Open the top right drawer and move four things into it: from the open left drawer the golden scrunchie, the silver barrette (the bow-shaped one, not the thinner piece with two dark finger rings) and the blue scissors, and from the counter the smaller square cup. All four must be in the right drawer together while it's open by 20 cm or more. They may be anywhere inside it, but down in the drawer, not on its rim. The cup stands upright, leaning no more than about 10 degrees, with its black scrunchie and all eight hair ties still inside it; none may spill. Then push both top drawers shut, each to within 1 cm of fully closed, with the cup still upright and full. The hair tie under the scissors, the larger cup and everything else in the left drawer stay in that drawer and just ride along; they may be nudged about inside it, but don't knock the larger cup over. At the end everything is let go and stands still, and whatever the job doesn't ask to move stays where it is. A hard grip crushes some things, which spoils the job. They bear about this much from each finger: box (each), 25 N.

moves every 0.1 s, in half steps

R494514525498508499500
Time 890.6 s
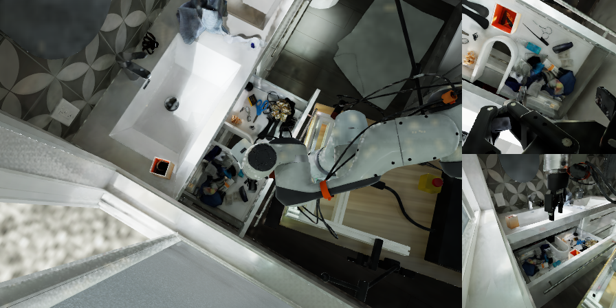C578 R520768293498600505496505400088e635666301

R489530552497518498500
R486532560497520498500
R482540574498526496460
R481542580498528496460
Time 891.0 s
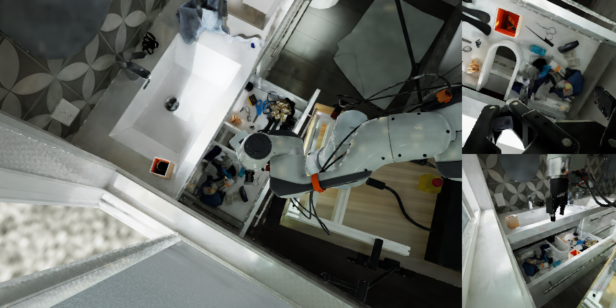C578 R519772300500600502486502401080e631664301

R478546588499530497460
R481538573499524497460
R485538573499526497464
R487538577499528497474
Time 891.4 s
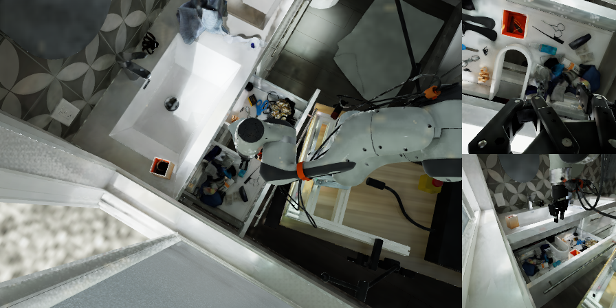C578 R517778310502600501475501403047e625662300

R488540587499532497483
R491534575501526498493
R496534578501526498500
R500534583500530500500
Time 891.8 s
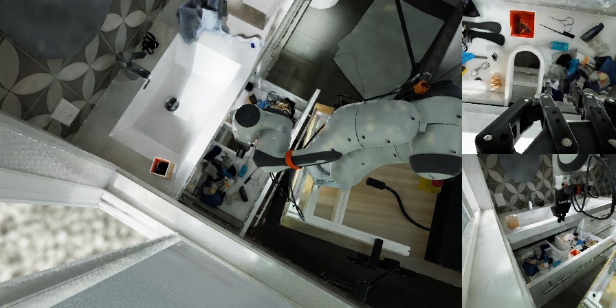C578 R516784322503600499461500408030e617660301

R504534592500534500500
R503528578500528500500
R510528579501528498500
R513528581503530499500
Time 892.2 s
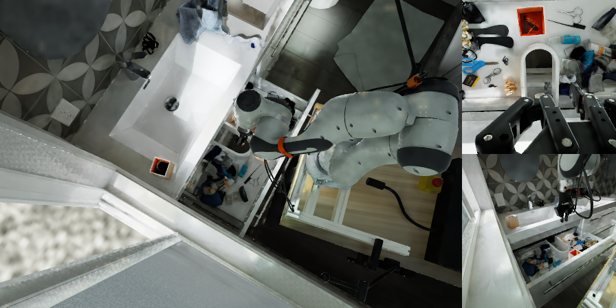C578 R517788333503600497447499415030e612659303

R518528592503534499500
R515522573503526499500
R522520575502528501500
R527518578502530501500
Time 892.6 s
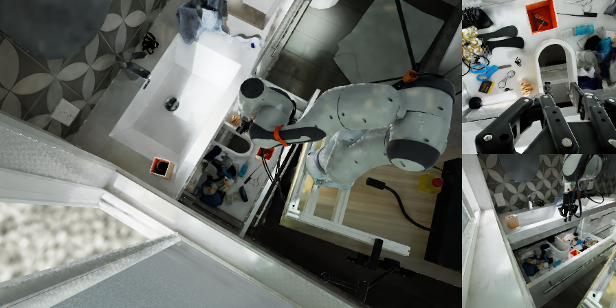C578 R520791344503600496436499423030e608659304

R532520588503534502500
R527516571504526500500
R531516571504528500500
R537514573504530500500
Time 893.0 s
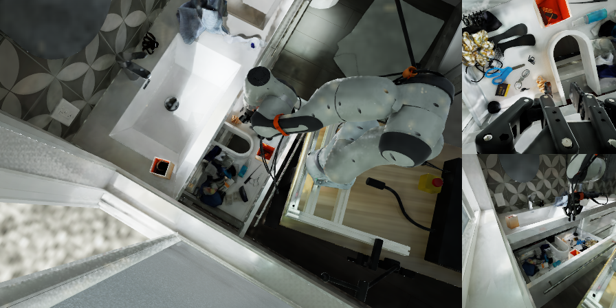C578 R525794354501600497425499434030e606659306

R544516584503534502500
R538512568503526502500
R538512571504528500500
R539514574504530500500
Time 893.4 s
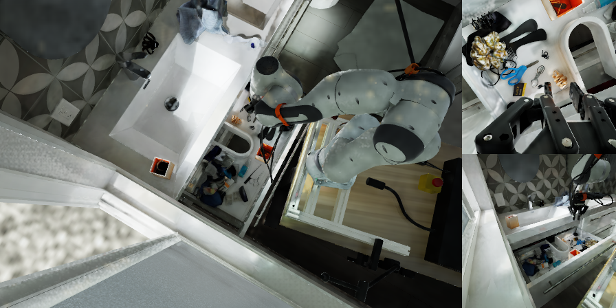C578 R530795364500600497416498445030e604658308

R544514584504534500500
R536512570503526499500
R537512573503528499500
R536512579504530500500
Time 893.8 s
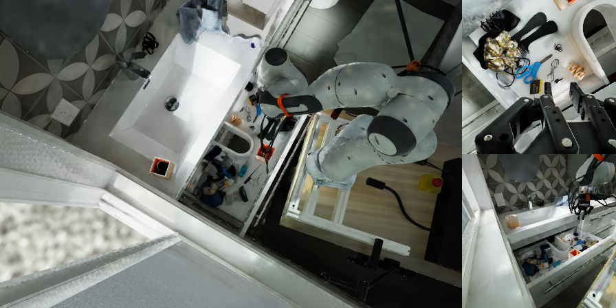C578 R536797374499600498409498458030e603658310

R538512590504534500500
R531510576503526499500
R533510579503528499500
R534510585503530499500
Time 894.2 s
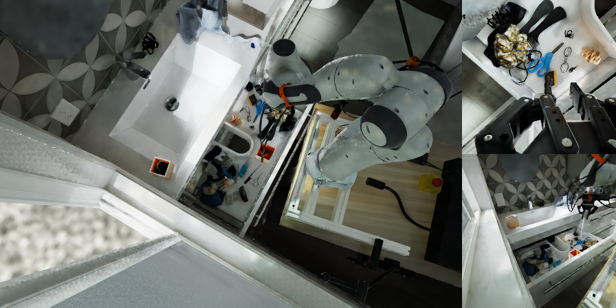C578 R542799384497600499404497471030e600659314

R541512594503534499500
R532510577503526499500
R533514579502526501500
R531514583502530504500
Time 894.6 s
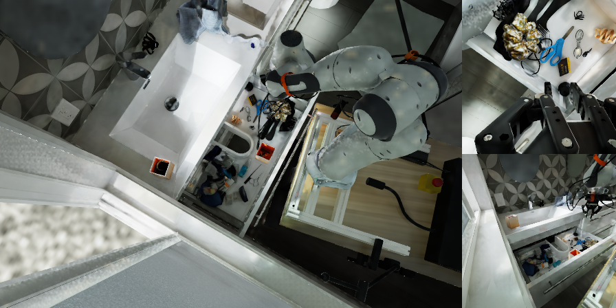C578 R548801394497600500401497485030e598659319

R536516593501534506500
R528514579502528504500
R529516582503526507500
R527518585503526511500
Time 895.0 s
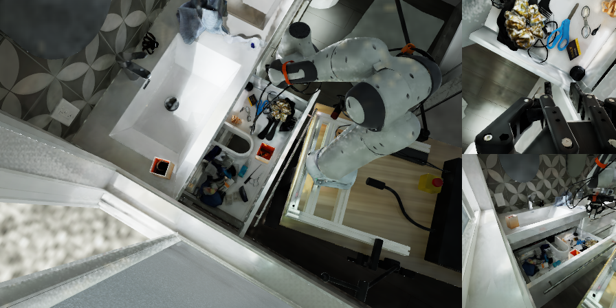C578 R553803404494600502400494500030e595660324

R532520596503528514500
R529516582503522511500
R530520587503520514500
R528522591506520518500
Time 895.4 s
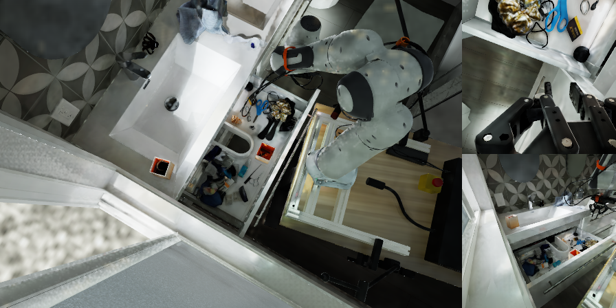C578 R557805415486599504402486513030e591662331

R529524601508522521500
R524520579507516516500
R522522582507514519500
R519522587508514524500
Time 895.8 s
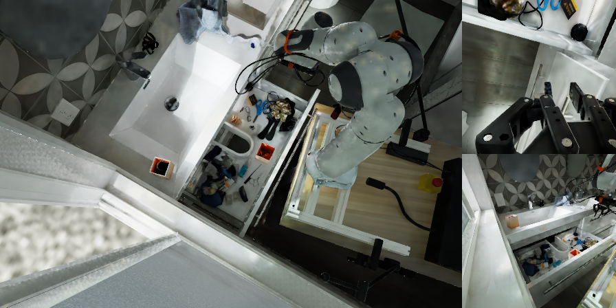C578 R561808425477597509406475523030e588665338

R517522591510516525500
R520526600510516530500
R520530604512516533500
R513526593509512531500
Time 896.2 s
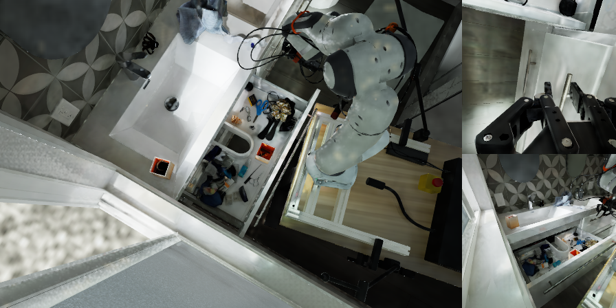C578 R565811437464592517413461530030e588669346

R512528597512512533500
R510528601513512536500
R507524591512512533500
R506528596512512533500
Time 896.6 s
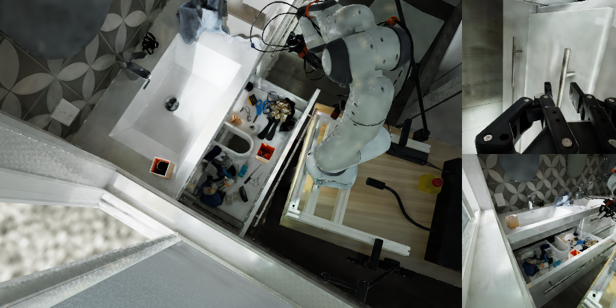C578 R568815448451584524423446534030e590674356

R504532599514512535500
R501530593513512532500
R493538583510508525500
R484540570508506517500
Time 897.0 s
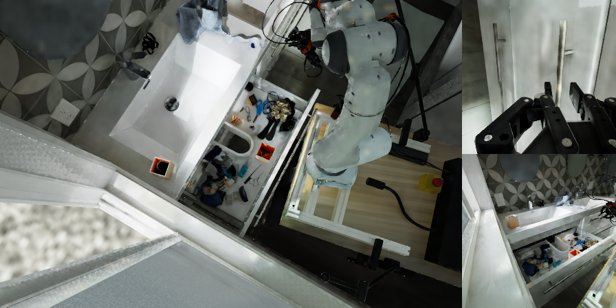C578 R569819458442575531434434536030e592681365

R476536561506504513500
R474530550505502510500
R476524542505502508500
R481520535506502506500
